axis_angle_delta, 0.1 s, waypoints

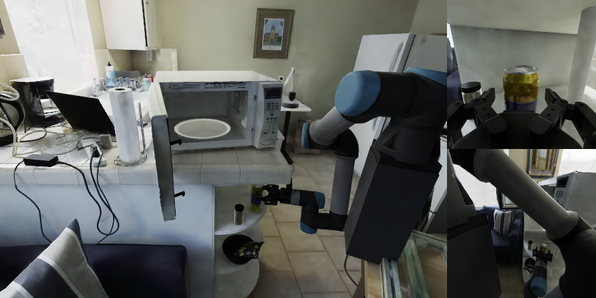R 449 -174 369, 99 15 -6, 15 -99 0, 85. Camera 251 767 1028, 35 -84 -42, -92 -39 3

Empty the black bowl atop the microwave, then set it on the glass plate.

position: -3.2 -0.3 0.2; rotation: -0.09 -0.46 0.88 14.0; gripper: 8.5
